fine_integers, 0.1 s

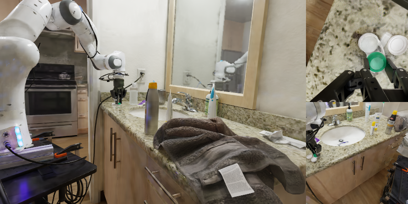R 678 146 20, -1 0 -100, 100 -1 -1, 32. Camera -217 -814 224, 80 59 -15, 60 -80 4
67778,14581,2035,-22264,-22067,27,3164

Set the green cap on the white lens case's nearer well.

67778,14588,2045,-22262,-22064,41,4520
